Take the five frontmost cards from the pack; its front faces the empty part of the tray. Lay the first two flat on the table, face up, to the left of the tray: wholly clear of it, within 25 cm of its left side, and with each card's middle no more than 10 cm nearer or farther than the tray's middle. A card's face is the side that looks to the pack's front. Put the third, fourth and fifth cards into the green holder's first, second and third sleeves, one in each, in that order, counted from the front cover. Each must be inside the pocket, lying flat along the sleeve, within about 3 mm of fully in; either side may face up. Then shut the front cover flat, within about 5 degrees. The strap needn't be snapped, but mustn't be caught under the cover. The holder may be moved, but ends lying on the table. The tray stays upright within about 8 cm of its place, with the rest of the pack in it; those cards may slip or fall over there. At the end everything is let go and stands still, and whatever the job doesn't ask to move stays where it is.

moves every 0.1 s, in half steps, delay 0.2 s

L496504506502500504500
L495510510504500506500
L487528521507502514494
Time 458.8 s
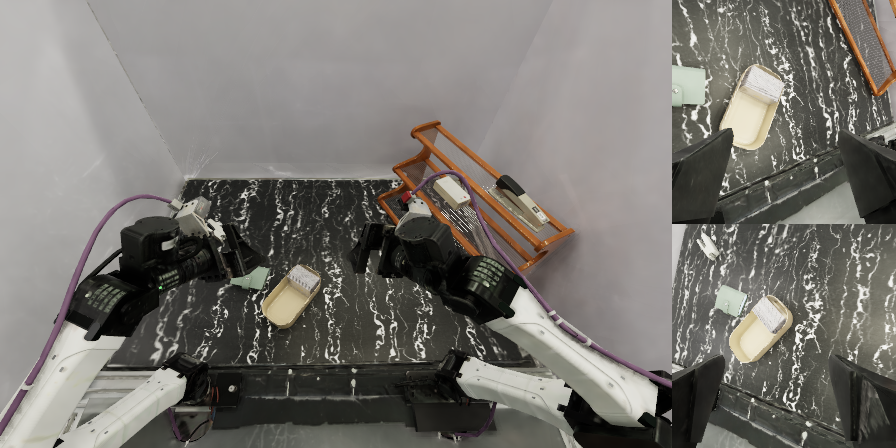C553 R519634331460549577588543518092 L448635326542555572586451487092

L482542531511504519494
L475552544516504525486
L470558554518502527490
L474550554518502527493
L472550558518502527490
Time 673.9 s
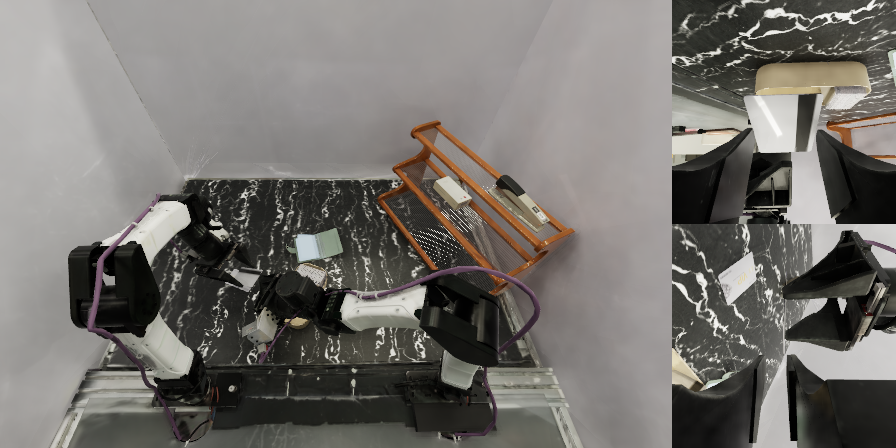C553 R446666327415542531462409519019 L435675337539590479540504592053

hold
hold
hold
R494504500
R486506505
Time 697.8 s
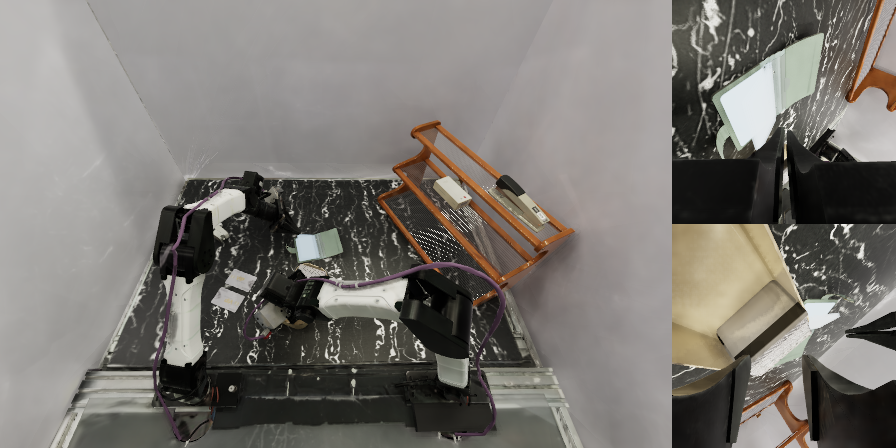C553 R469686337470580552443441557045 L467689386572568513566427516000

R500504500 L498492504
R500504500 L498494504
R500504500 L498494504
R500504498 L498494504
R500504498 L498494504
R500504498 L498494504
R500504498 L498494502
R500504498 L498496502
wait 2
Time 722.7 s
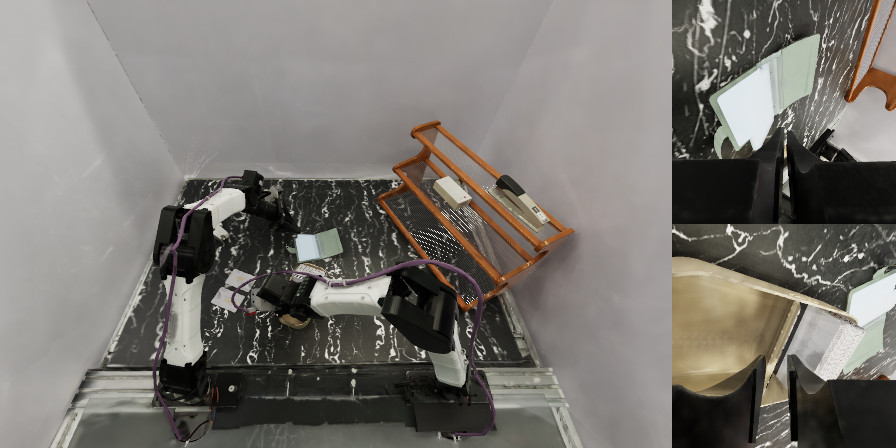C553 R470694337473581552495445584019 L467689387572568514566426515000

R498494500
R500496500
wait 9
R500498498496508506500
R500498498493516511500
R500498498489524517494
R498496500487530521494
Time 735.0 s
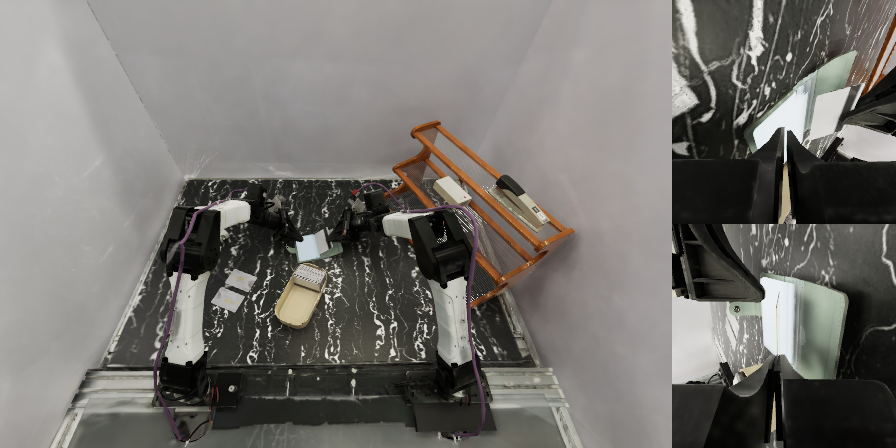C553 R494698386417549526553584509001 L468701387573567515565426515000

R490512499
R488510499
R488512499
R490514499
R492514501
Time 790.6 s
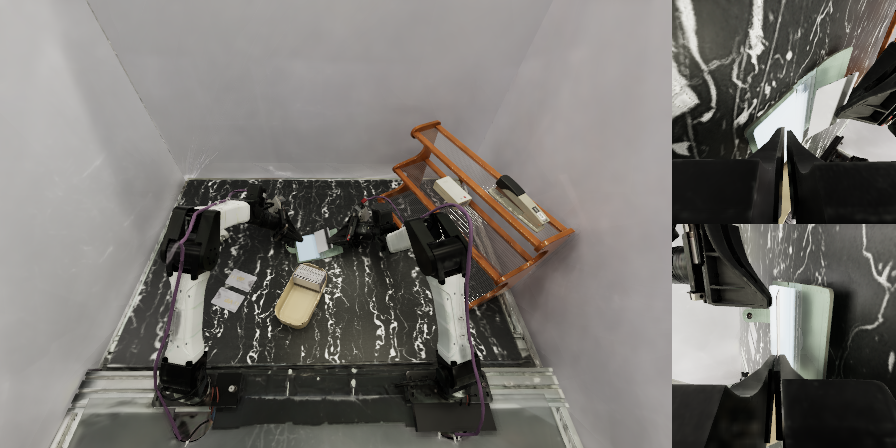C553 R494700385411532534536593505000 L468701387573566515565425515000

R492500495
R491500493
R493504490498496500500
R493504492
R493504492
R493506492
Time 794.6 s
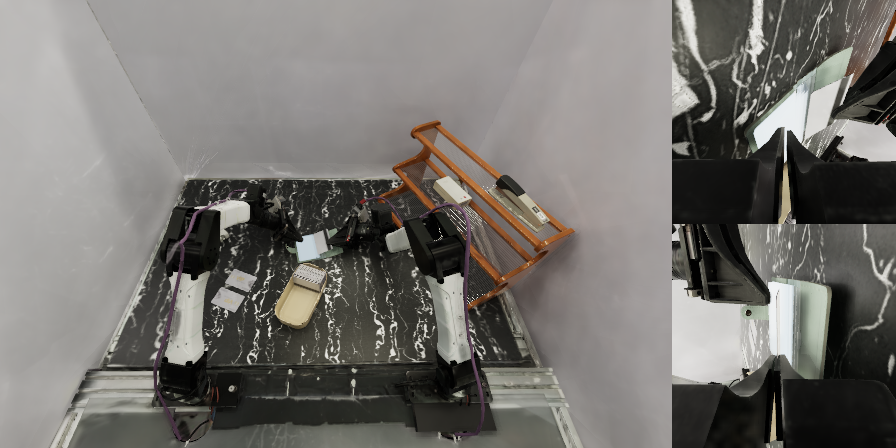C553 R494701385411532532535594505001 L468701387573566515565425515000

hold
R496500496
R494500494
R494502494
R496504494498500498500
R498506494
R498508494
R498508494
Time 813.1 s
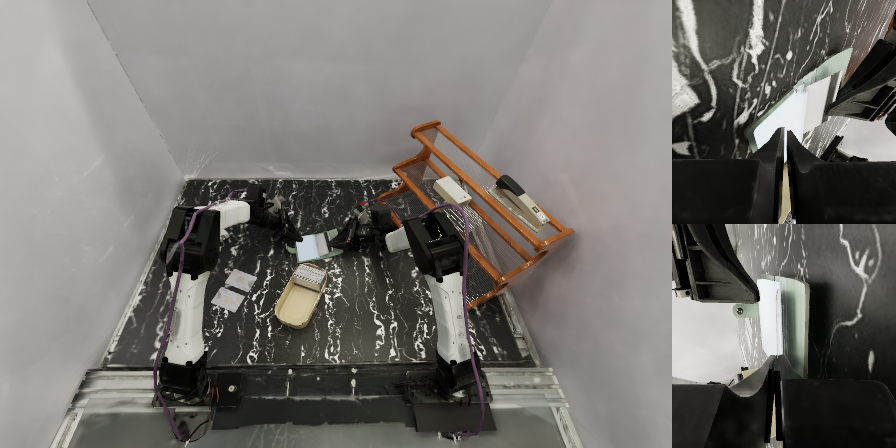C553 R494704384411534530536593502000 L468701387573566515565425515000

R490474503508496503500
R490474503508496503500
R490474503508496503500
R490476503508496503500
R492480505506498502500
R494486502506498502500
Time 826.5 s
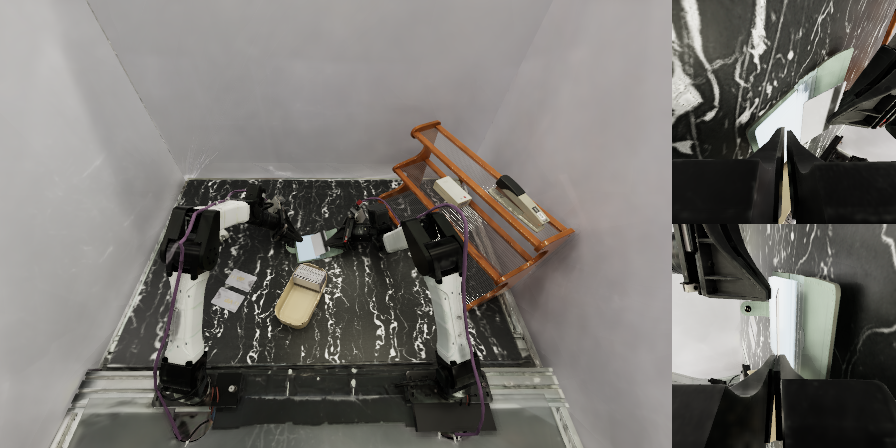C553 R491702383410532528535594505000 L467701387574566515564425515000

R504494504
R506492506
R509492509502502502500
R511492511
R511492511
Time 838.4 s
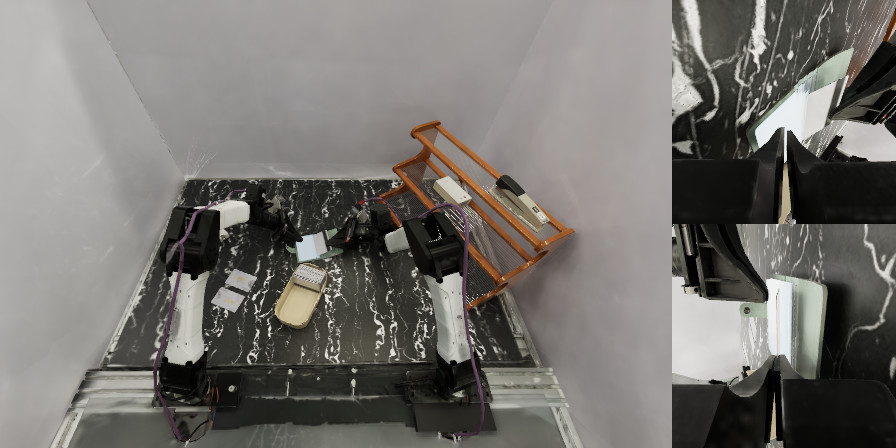C553 R493702384410532530535594504001 L467701387574566515564425515000

hold
hold
R496498502
R496498502
R494498502
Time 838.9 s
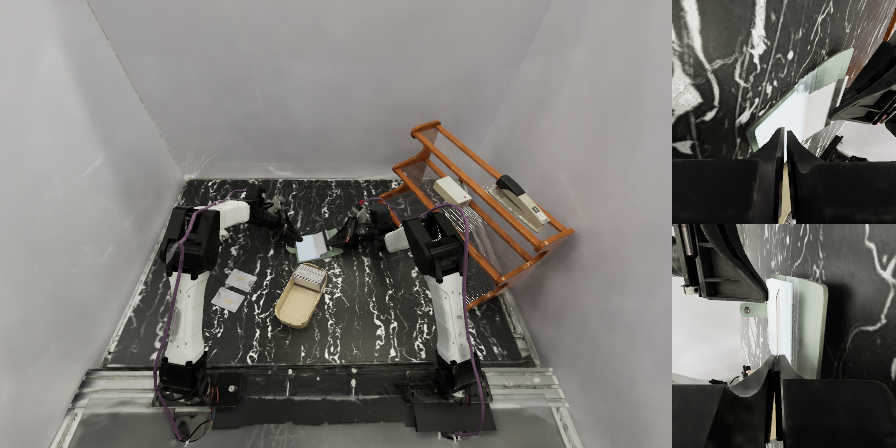C553 R493702384410532529535594504001 L467701387574566515564425515000

R494498502
R492498501
R492498501
R492498501
R492500501
R492500501
R494500502
R494500500
R494500500
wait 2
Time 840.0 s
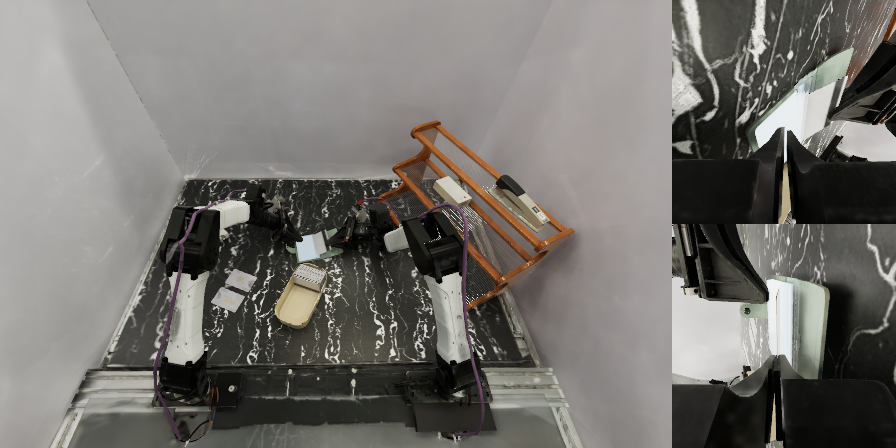C553 R492702384410532529535594504001 L467701387574566515564425515000

hold
hold
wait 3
R500500500500500504500
R498502500
R496502498501500508500
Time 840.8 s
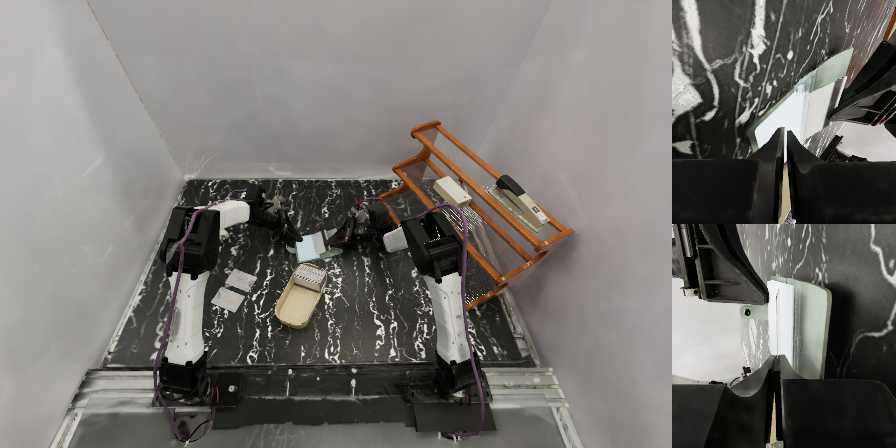C553 R492702384410532530535594504001 L467701387574566515564425515000

R496502498501500508500
R496502498501500508500
hold
hold
hold
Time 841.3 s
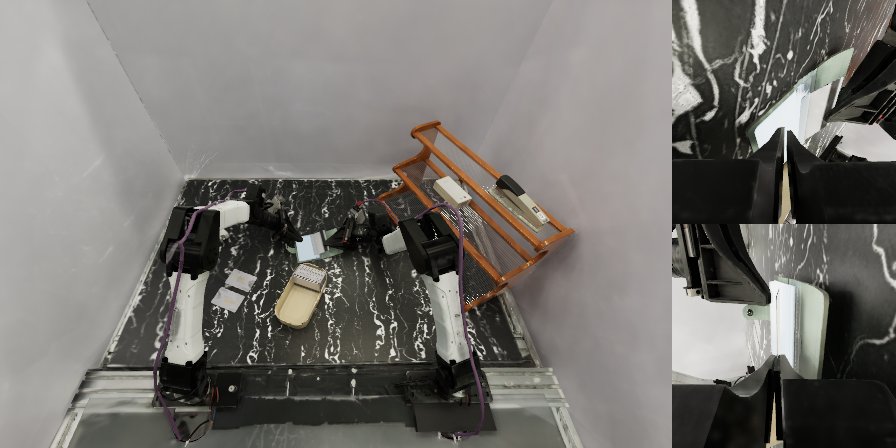C553 R491703384409528529531595503001 L467701387574566515564425515000

hold
hold
hold
hold
R504498500
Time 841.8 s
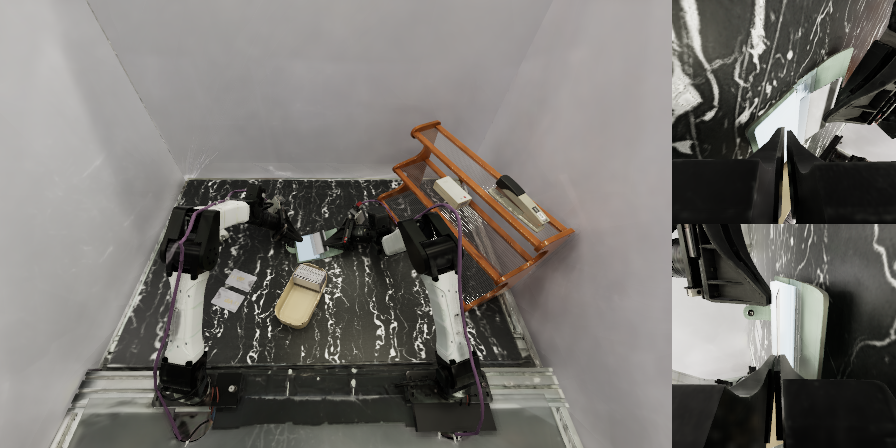C553 R490703384408528529530595503001 L467701387574566515564425515000

hold
hold
hold
hold
hold
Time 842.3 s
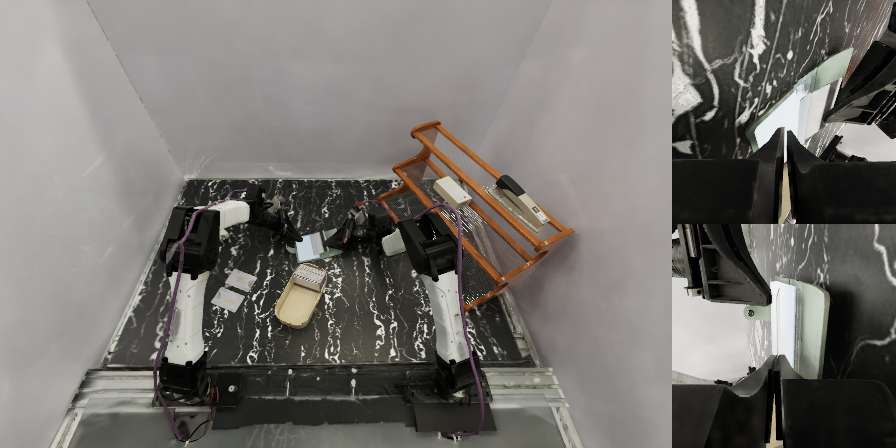C553 R490703384408527529530595504000 L467701387574566515564425515000

R502500500
R500500498500500502500
R498500498
R496502496
R494502496498500504500
R494502496
R494502496
R494502496
R494502498
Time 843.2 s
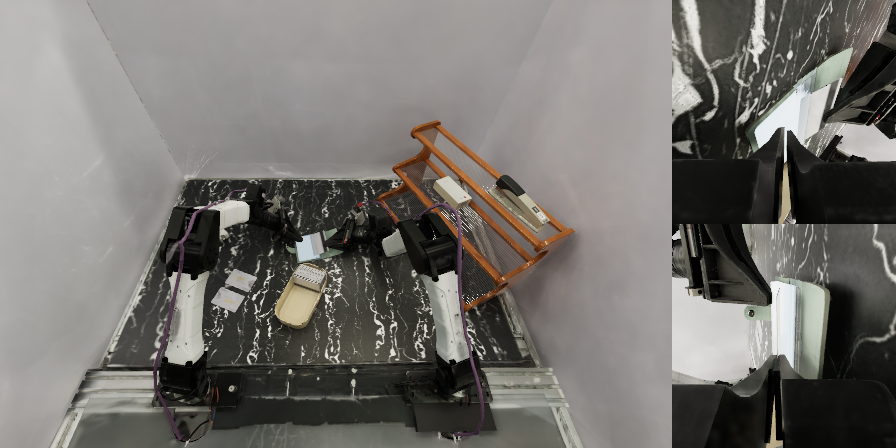C553 R490703384409527530529596504000 L467701387574566515564425515000

R494500498
R494500498
R494500496
R496500498
R496500498
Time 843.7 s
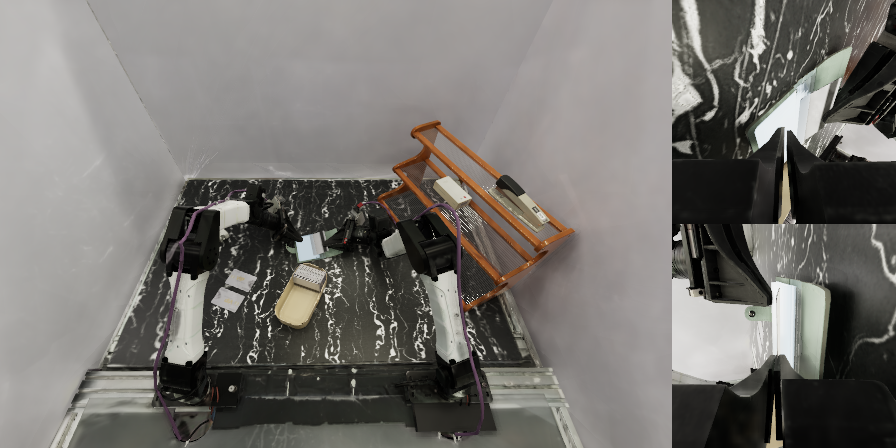C553 R490703384408526531528596503000 L467701387574566515564425515000

R496500498
R496500498
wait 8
R502500500500498500514
R502500500500500500510
R504500500500500500515
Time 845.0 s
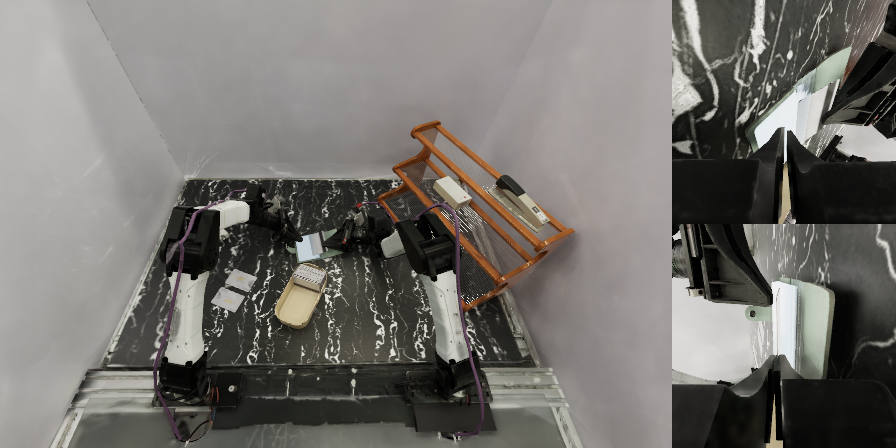C553 R489703383408525530527596503001 L467701387574566515564425515000

R508506503498504498506
R510506505498504498505
R512510505496506496500
R512510505496506496500
R510510505496506496500
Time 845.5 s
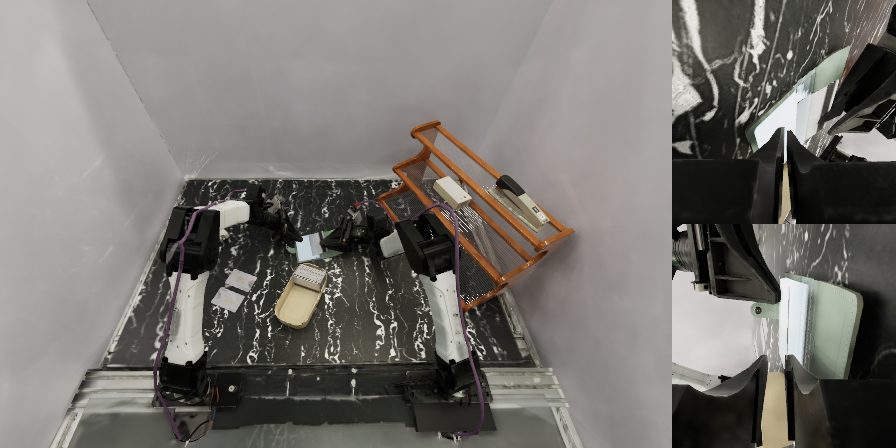C553 R488702383407524527526596505016 L467701387574566515564425515000

R510510505496506496500
R510510503496504496500
R508510501
R506510500
R506510500
R506508500
R506508500
R504506498
R504506498
R504506498
R504506498
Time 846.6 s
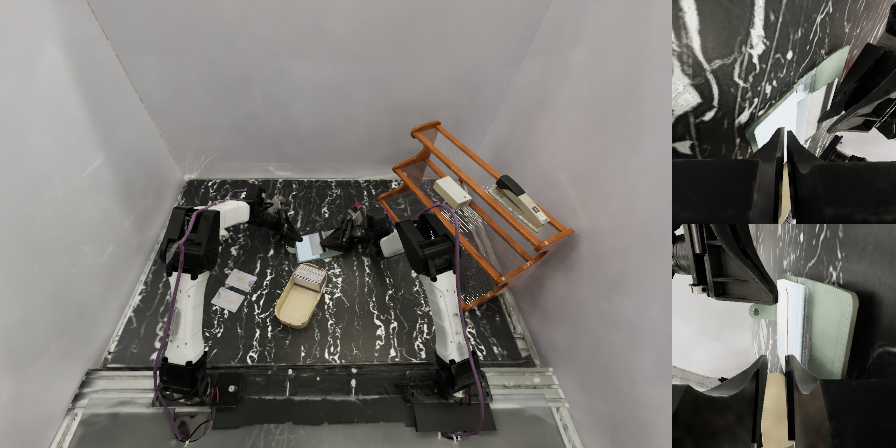C553 R488702383407525528527596504016 L467701387574566515564425515000

R504504498
R504506498
R504504498
R504504498
R504504498
R504504498
R504512494499498492500
R505518492497496486500
R505516492497494482500
R503512492497492480500
R502508494499492482500
R500504496501490482500
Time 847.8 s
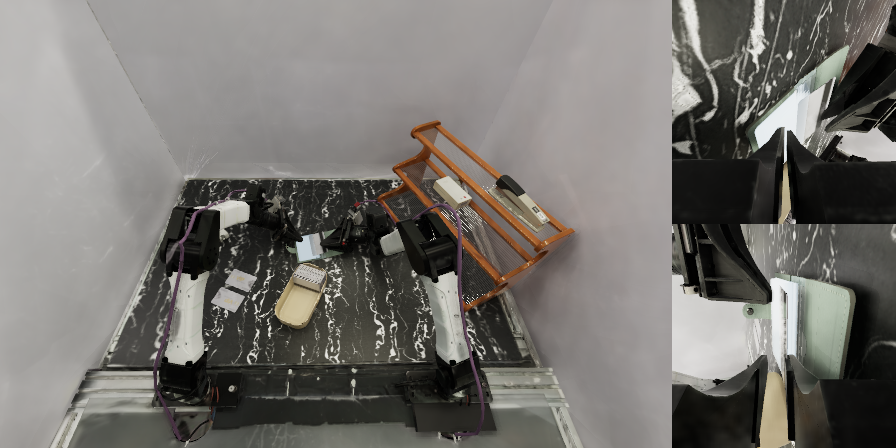C553 R489703383409530528532595503016 L467701387574566515564425515000

R500500500503492484500
R498496504503492484500
R500494506505496484500
R501492510507498483500
R501490512511500483500
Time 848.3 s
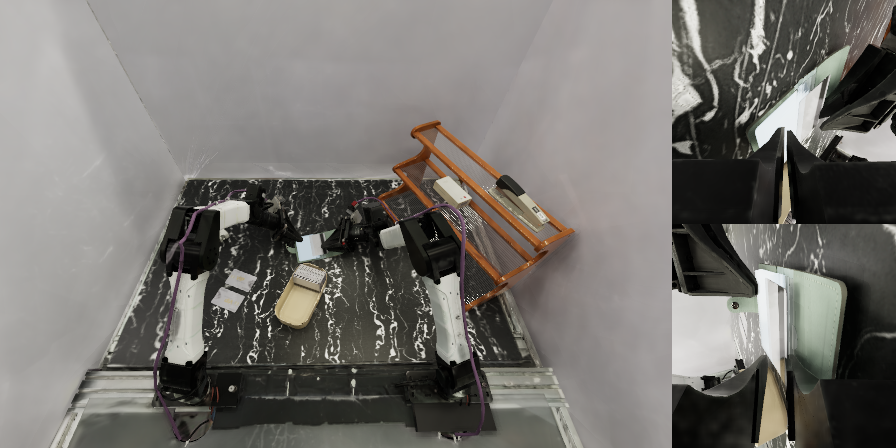C553 R490705381411540523542591503016 L467701387574566515564425515000

R501488516511500483500
R497484518511500483500
R495482520513500485500
R500480524513502489500
R506478528514504493500
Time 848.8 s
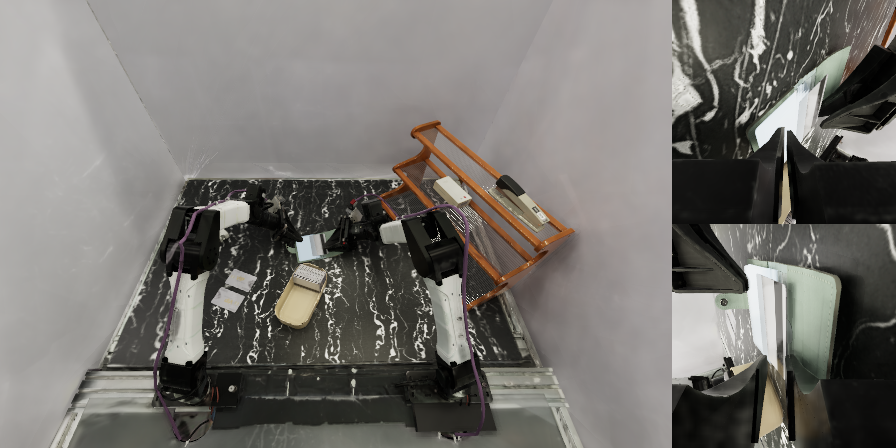C553 R492705381415548521550586505016 L467701387574566515564425515000

R508476530512504495500
R506476532510504497500
R510476533510506499500
R515476537510506501500
R517474541512506501500
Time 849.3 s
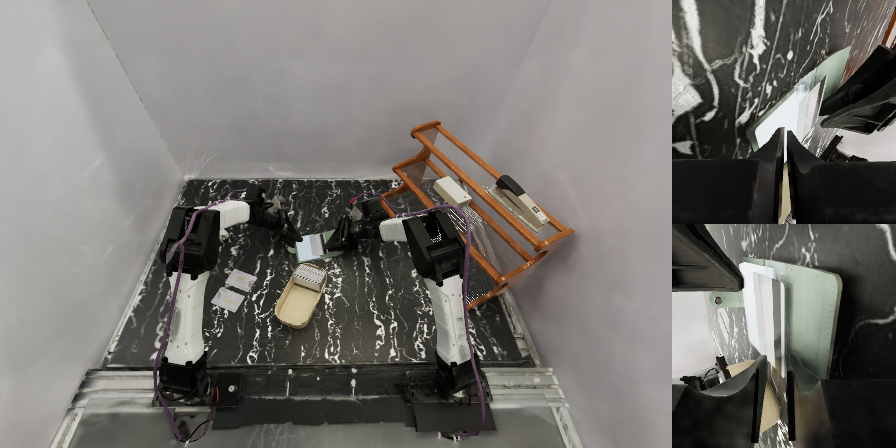C553 R493704381416551521553584507016 L467701387574566515564425515000

R517474541512506501500
R513474539512506501500
R507476538512506501500
R504476536512506501500
R502476534512506501500
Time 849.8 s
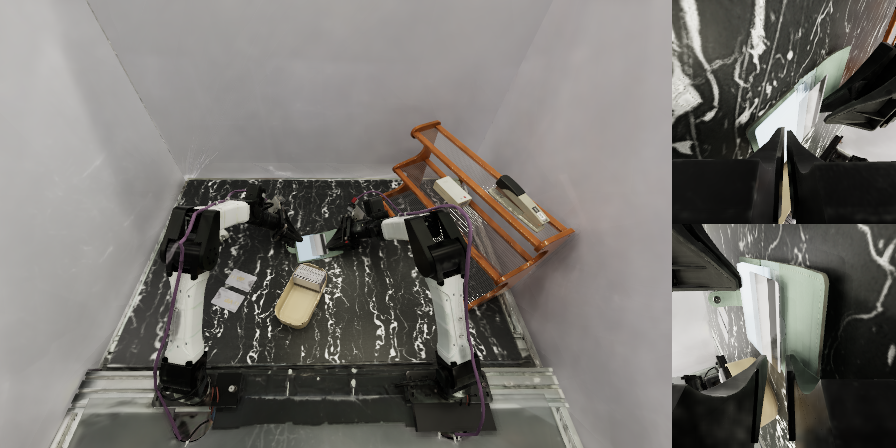C553 R494704382417551520553584506016 L467701387574566515564425515000

R498478528512504503500
R491478519510502505500
R487480509508498505500
R486482507506498506500
R488484503504498506500
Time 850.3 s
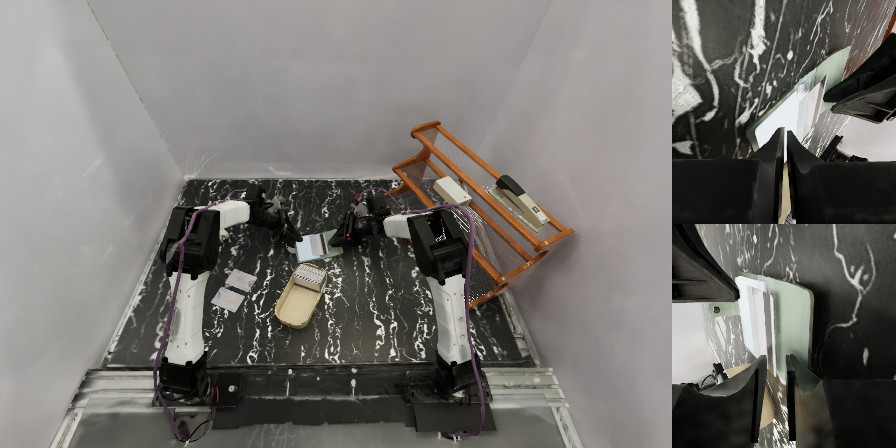C553 R497704386419552525555583507017 L467701387574566515564425515000

R488484499502496506500
R490488495500496506500
R491490493498496504500
R493490492
R495492492
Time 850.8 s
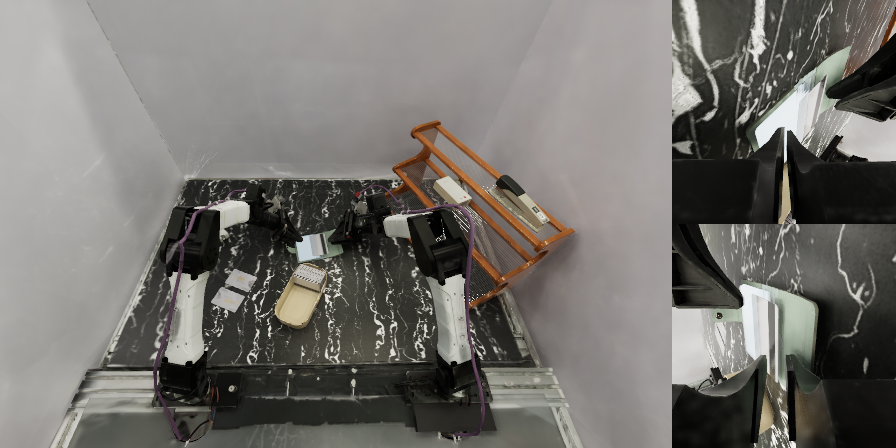C553 R497703388419551528555583509017 L467701387574566515564425515000

R496492494
R498494494
R500496496
R500500496
hold
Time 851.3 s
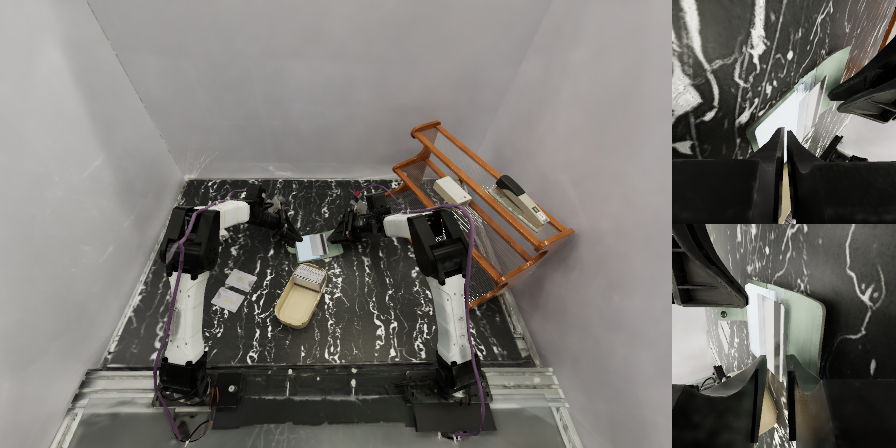C553 R496702388417550527554584510017 L467701387574566515564425515000

hold
R500502498498500500495
R500502500498500500495
R500504502498500500492
R500506504
R500506506500500500490
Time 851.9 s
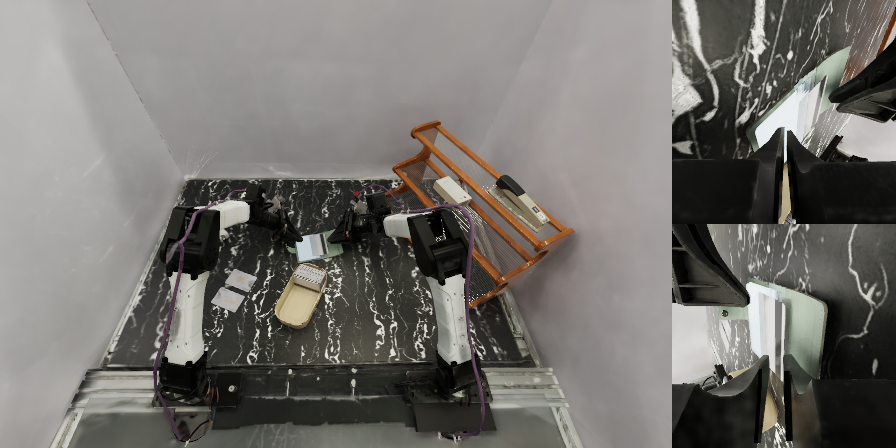C553 R496701387417550526553584509011 L467701387574566515564425515000

R500510506500500500494
R496520502
R490528499
R486532497
R482534495
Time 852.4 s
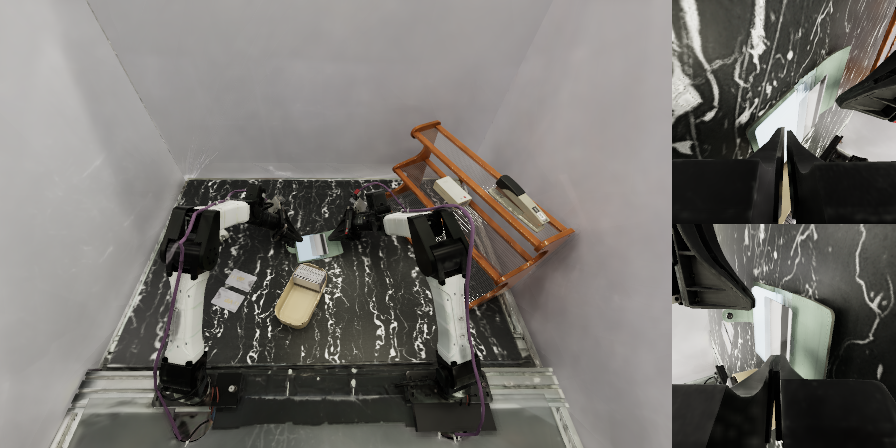C553 R495700389417549527553584510000 L467701387574566515564425515000

R478534496
R476536494
R482536497
R484538499498500496500
R484540499
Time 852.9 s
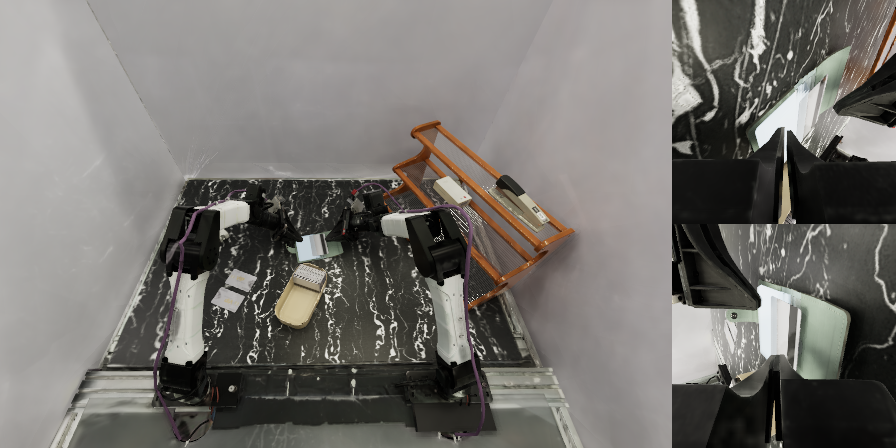C553 R493699387416548526552585511000 L467701387574566515564425515000

R488540501
R486544497
R484546495496502494500
R486546497498502494500
R490546501498504494500
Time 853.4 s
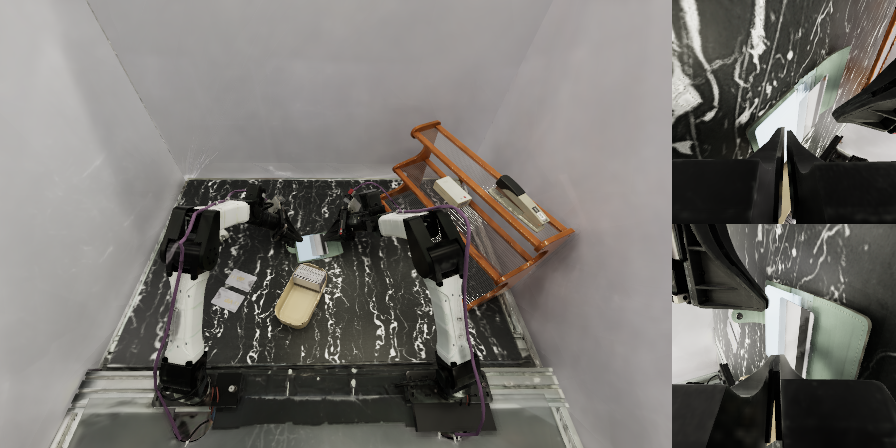C553 R490699387415547525551585512000 L467701387574566515564425515000

R494546502498504494500
R498546506498504496500
R498546506498504496500
R498546504500504496500
R500540504498504496500
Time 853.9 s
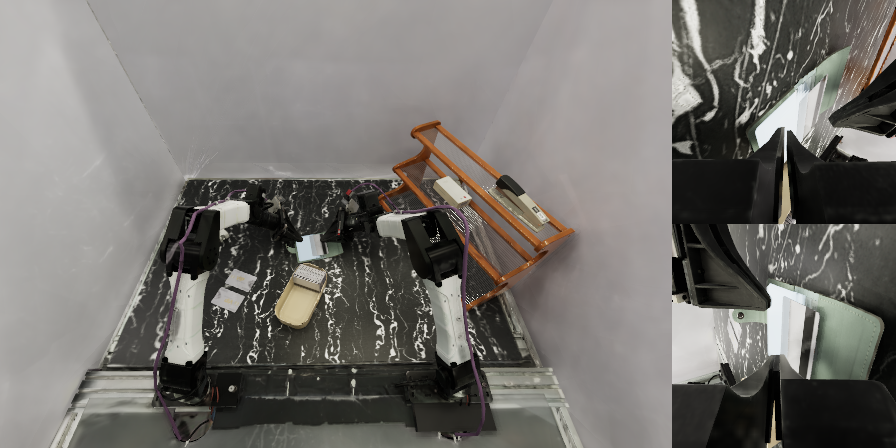C553 R489699386415548524551585511000 L467701387574566515564425515000

R500524502
R498508500
R500506498
R500506496
R502506496
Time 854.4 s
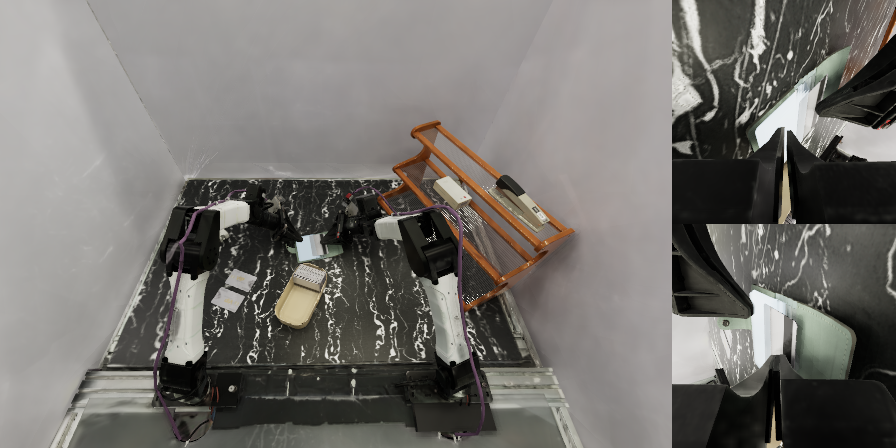C553 R489704387417549526552585510000 L467701387574566515564425515000

R502506494
R502506494
R502506494
R502506494
R502506496
R502506494
R508500495498500496500
R512496495496500496500
R520494497
R528492498498500498500
R534490502
R536490499
R540488503
R536488503
R532492504
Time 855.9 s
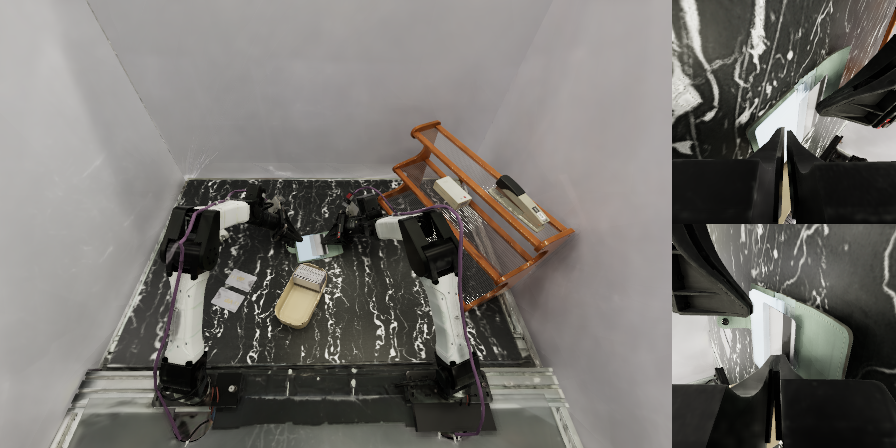C553 R490704387416548525552585510000 L467701387574566515564425515000

R528494506
R524498504
R524502504
R522502504
R520502503
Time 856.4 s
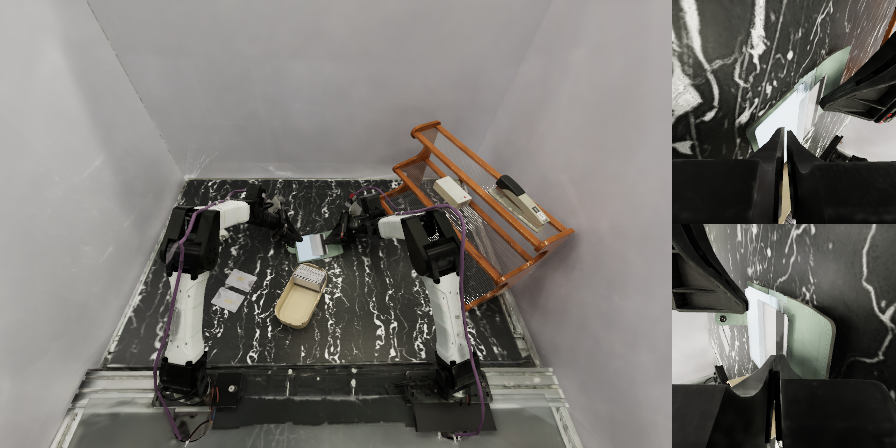C553 R492704387416549525552585510000 L467701387574566515564425515000

R520502503
R520502503
R520502503
R520502503
R520502503
R514502501
R504498500
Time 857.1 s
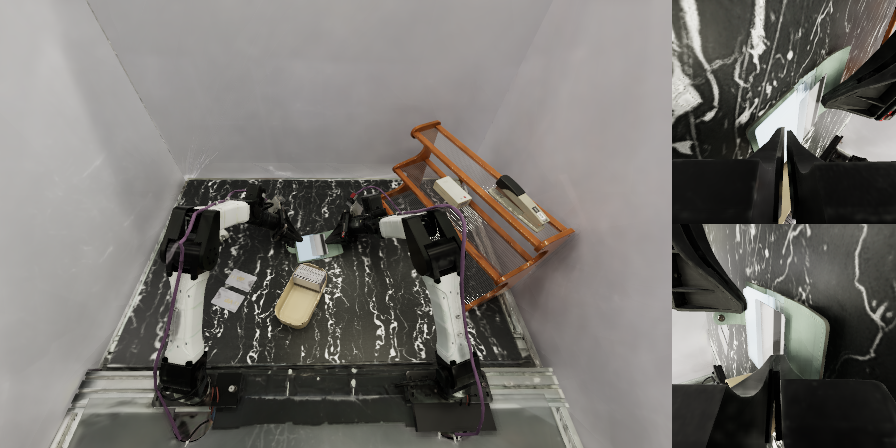C553 R493704388416549525552585510000 L467701387574566515564425515000

R494492498
R492492501
R492490501
R494492502
R496492504
R496492504
R496492504
R498492504
R498492504
R490492503
R482494501
R478494500
R472494498
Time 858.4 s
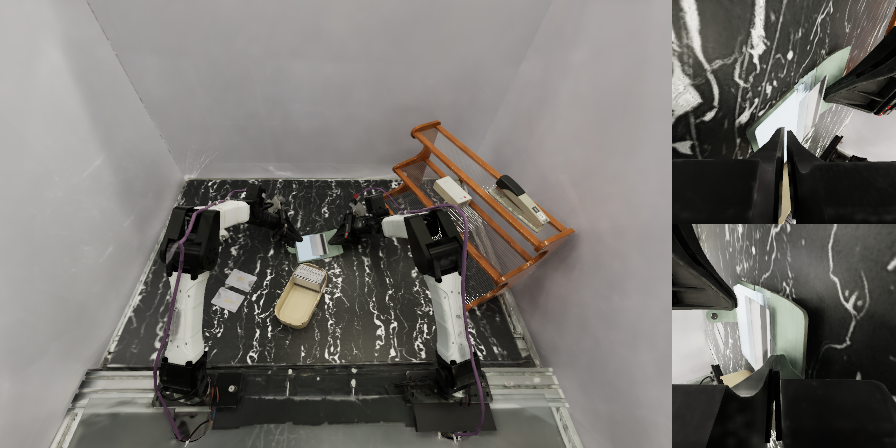C553 R496705388417550525554584509000 L467701387574566515564425515000

R472496496
R474496496
R474496496
R469498492
R469498490
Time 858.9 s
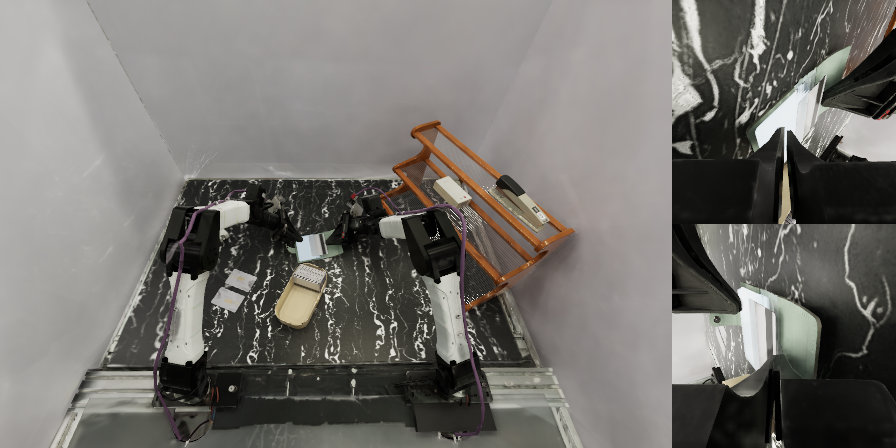C553 R493705388417550526554584508000 L467701387574566515564425515000

R465498488
R463498487
R465500486
R471500486
R475502488
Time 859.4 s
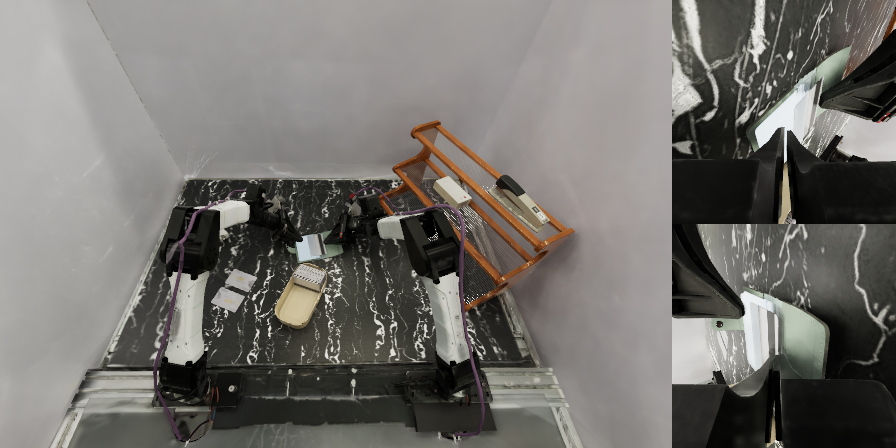C553 R491705388418550527554584508000 L467701387574566515564425515000

R485502491
R485502491
R485502491
R487502493
R491504493
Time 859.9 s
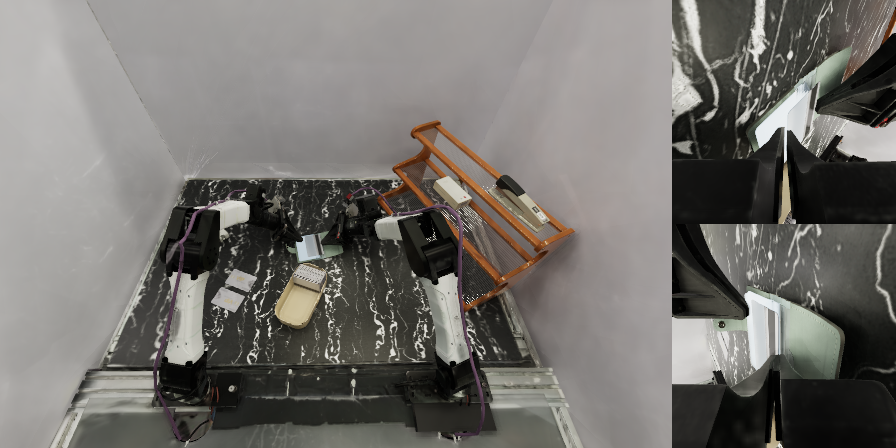C553 R489704387417550526554584509000 L467701387574566515564425515000

R498504498
R504504502
R506504502
R506504502
R506504502
R504504502
R504504502
R504504502
R504504502
R502504500
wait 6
R498502498
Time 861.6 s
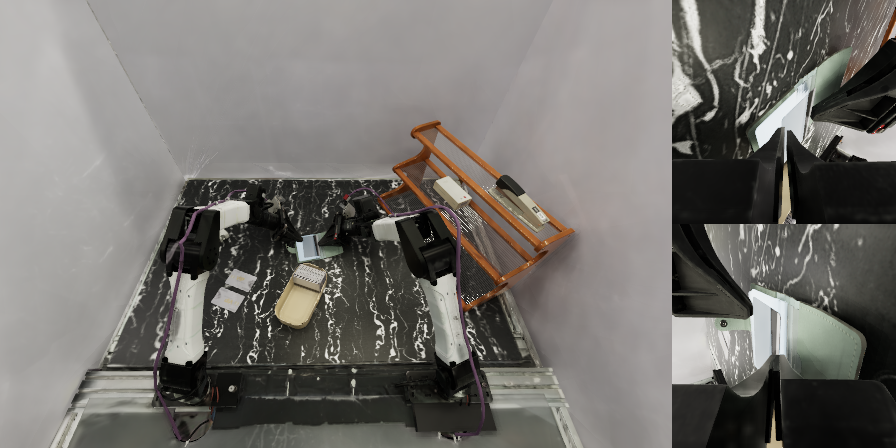C553 R487704386417550525553584510000 L467701387574566515564425515000

R494502498
R492502499
R492502499
R490502499
R488502499
R486502499
R482502497
R484502497
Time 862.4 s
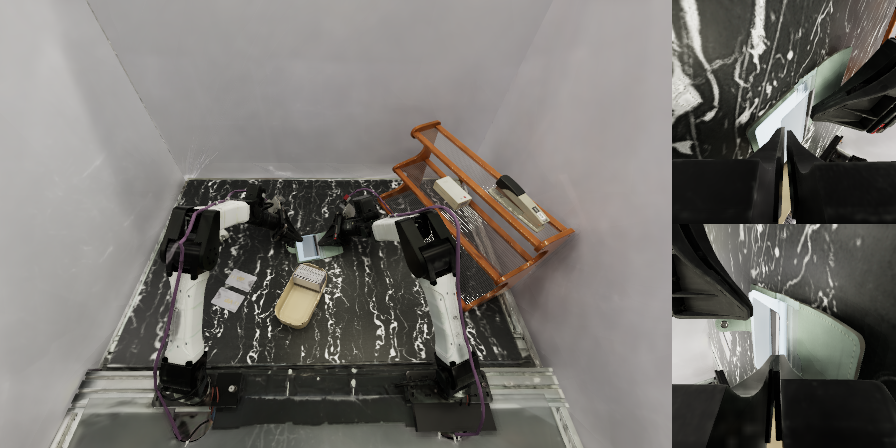C553 R487705386417549525553585509000 L467701387574566515564425515000

R484502497
R486502497
R486502497
R486502497
R488502499
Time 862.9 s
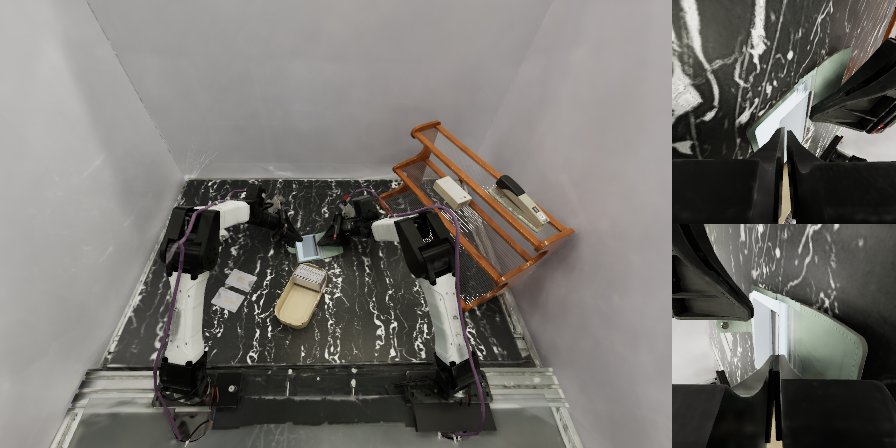C553 R486705386417549525552585509000 L467701387574566515564425515000

R492502499
R492502499
R494502498
R494502498
R498502498
